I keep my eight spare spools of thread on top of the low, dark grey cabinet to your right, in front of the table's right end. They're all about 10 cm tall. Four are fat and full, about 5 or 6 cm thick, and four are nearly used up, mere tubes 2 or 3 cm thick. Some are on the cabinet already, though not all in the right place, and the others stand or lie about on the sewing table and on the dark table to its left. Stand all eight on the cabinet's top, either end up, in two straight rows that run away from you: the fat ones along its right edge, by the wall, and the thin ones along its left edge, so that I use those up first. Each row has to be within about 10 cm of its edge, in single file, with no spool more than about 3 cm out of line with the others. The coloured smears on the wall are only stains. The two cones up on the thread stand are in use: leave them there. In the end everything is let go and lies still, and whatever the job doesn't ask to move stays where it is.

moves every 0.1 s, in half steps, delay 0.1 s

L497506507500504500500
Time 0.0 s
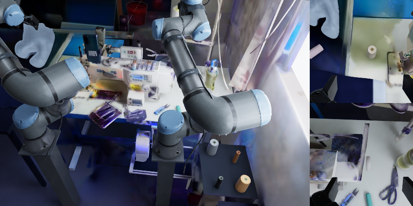C545 R541663526500588548600502497088 L346658534500586551600502497088

L492524527498512500500
L484552557496526499500
L482586585496538499500
L482614604496550499500
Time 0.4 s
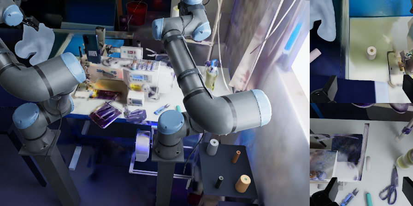C545 R541663526500588548600502497088 L343665543507587549599502484088

L490642613497558496500
L502666613497564496500
L517686607501566494500
L534696594503566493500
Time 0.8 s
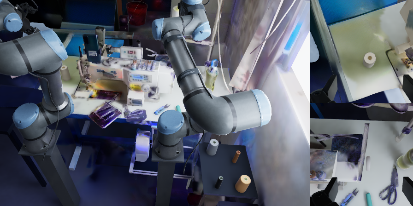C545 R541663526500588548600502497088 L343694563526587542585500448088

L546698578505564491500
L555690557507558493500
L558674538509552493500
L558648522509542493500
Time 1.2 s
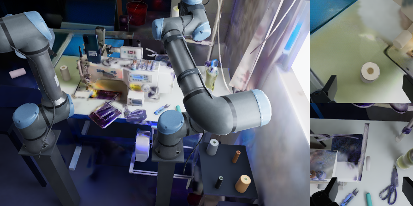C545 R541663526500588548600502497088 L352728575544584532560499420088

L548614513507532493500
L533570505503520495500
L514532502502510498500
L506508499
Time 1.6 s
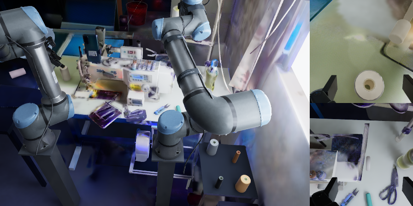C545 R541663526500588548600502497088 L358744577552581527547500412088

hold
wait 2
L500510498500500498491
L498518498500500498491
L497526496500500500492
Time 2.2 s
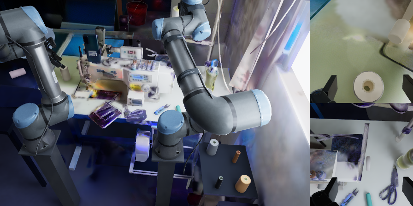C545 R541663526500588548600502497088 L358746576552581528547500412079

L498526498
L498526498
L498524500
L500526498
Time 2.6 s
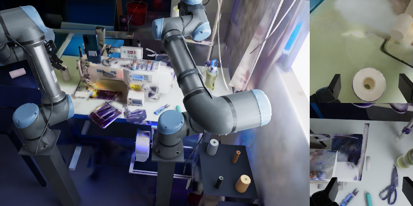C545 R541663526500588548600502497088 L358750576552581528547500412079

L500526498
L500518498
L498514500
L498516500
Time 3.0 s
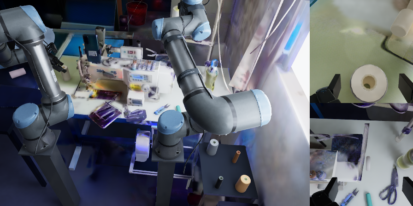C545 R541663526500588548600502497088 L358753576552581528547500412079

L498518500
L500514498
L500512498
L500508498
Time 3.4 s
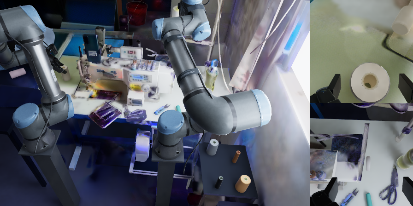C545 R541663526500588548600502497088 L358755576552581528547500412079

L498506500
L498502500500500500460
L500502500500500500460
L500500500500500500460
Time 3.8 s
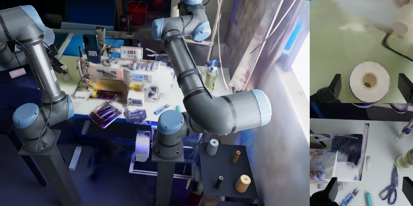C545 R541663526500588548600502497088 L358756576552581528547500412062

L500500500500500500460
L500500500498500500460
L500498500500500500460
L500486500500500500460
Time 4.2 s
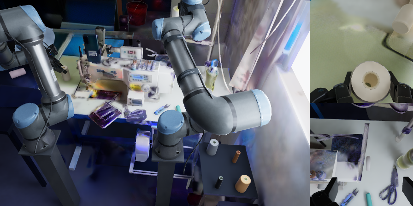C545 R541663526500588548600502497088 L358756576552581527547500412049

L500474500
L500466500
L498466502
L498478502
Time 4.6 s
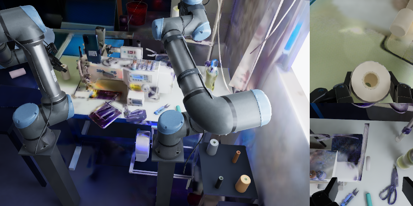C545 R541663526500588548600502497088 L358751576552581527547500411049

L498488502
L498496502
L498496502
L498496502
hold
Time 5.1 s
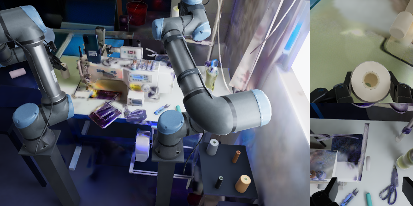C545 R541663526500588548600502497088 L358750576552581527547500412049

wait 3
L503486508507504505490
L516444526525516517490
L540380551550534537490
L570310563575550556490
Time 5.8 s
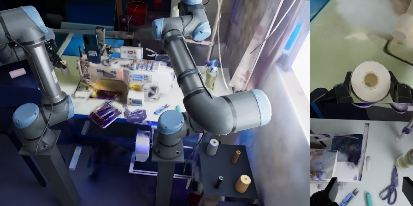C545 R541663526500588548600502497088 L360741580547581534538517409049

L600246560595560569490
L628194536610566575490
L592294511572544548490
L606280479574540550490
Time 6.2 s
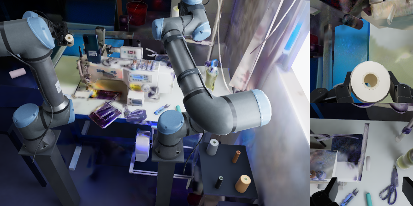C545 R541663526500588548600502497088 L380692588533567567486574434049

L622248446585540555490
L610274448576534548490
L598300423566528541490
L593310404566524537490
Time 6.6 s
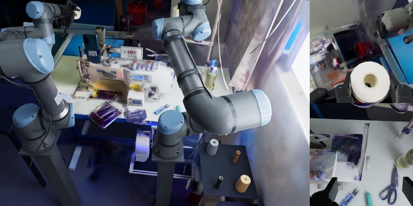C545 R541663526500588548600502497088 L396657581532544584455585472049

L584330411559522532490
L556382425544514522490
L535430449526508514490
L530440455522506513490
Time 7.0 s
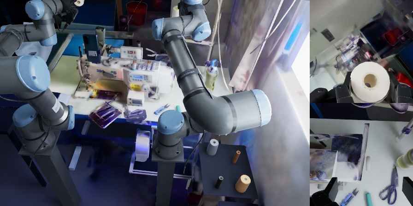C545 R541663526500588548600502497088 L410627564537519591438578509049

L507490489
hold
hold
hold
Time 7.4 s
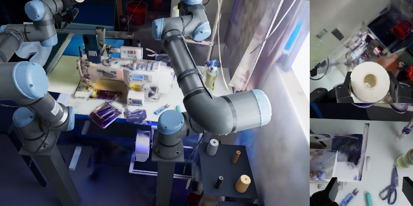C545 R541663526500588548600502497088 L411626563537518591437577511049

L516506500500504502490
L562518493503518508490
L625538482508536517490
L688558459516552524490
L732574428522564529490
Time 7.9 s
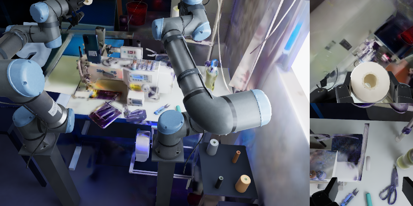C545 R541663526500588548600502497088 L430631560552517584434570526049

L759586390527572531490
L762594353531576530490
L667562395521548519490
L650562377522548515490
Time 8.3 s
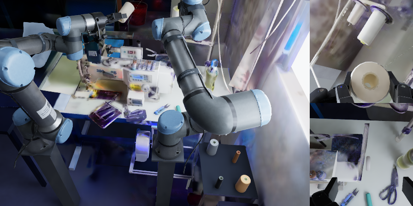C545 R541663526500588548600502497088 L474646537580516557443551565049

L649566355526550514490
L680584304531564516490
L628566338526548510490
L575544390515530506490
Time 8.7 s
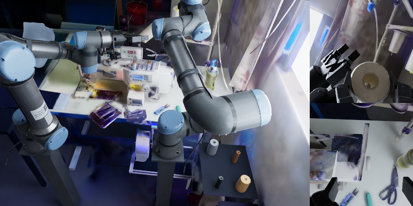C545 R541663526500588548600502497088 L500657510593516532464534587049

L531522451508512501490
L508508489
hold
hold
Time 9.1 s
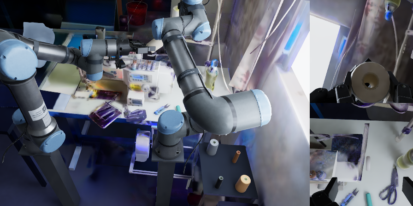C545 R541663526500588548600502497088 L504660503595515528469531590049

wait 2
R495500497493502505500
R484502484476508518500
R468496472454518535500
R454484462438528549500
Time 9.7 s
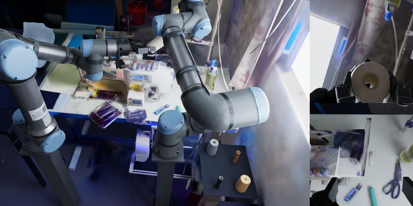C545 R538663523493593536599511491088 L504660503595515528469531590049

R450468465435536556500
R456458472443536551500
R470466486461528536500
R485482496482512517500
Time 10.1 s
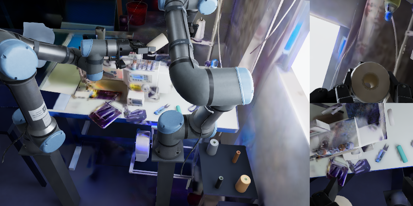C545 R530656518467594505587532463088 L504660503595515528469531590049

R496496501495504505500
hold
hold
hold
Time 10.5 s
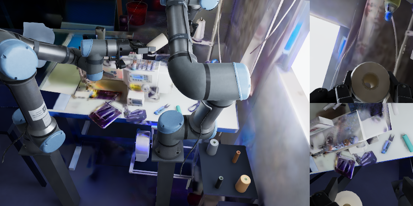C545 R529656518465594504586533461088 L504660504595515528469531590049

hold
R493500493493504505500
R479498479473514520500
R459492467449530538500
R451476471432542548500
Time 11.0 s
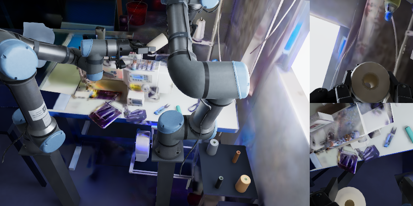C545 R525655514451587490575536444088 L504660504595515528469531590049

R453466482434544548500
R469468496452532535500
R486484500478516517500
R498494500494504503500
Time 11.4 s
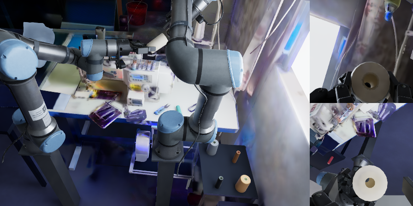C545 R520650513433571479557531424088 L504660504595515528469531590049

R500500500
hold
hold
hold
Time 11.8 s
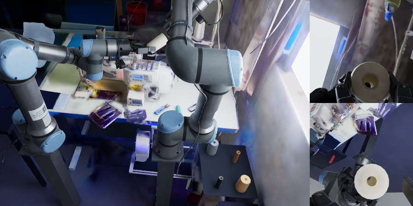C545 R520650513433571479557531423088 L504660504595515528469531590049

hold
R482512488
R447534467
R433542457
R456528472
R487508492
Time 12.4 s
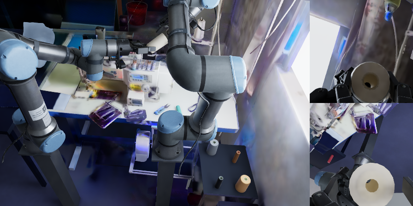C545 R511656507433572479557531424088 L504660504595515528469531590049

hold
hold
hold
R500500500500500502460
R500500500500500502460
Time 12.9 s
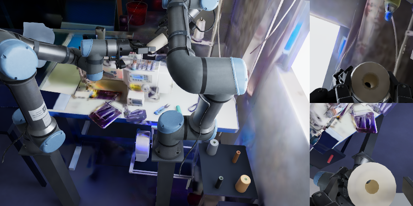C545 R511656507433571479557531423086 L504660504595515528469531590049

R500500500500500500460
R502500500500500500460
R502500500500500500460
R500498500500500500460
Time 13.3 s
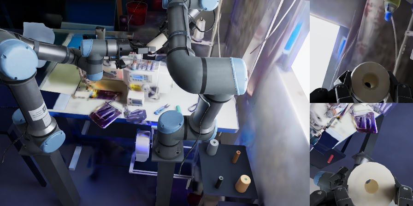C545 R511656507433571479557531424053 L504660504595515528468531590049

R500498500500500500460
R500498500500500500460
L498500500500500502530
L498498500500500502530
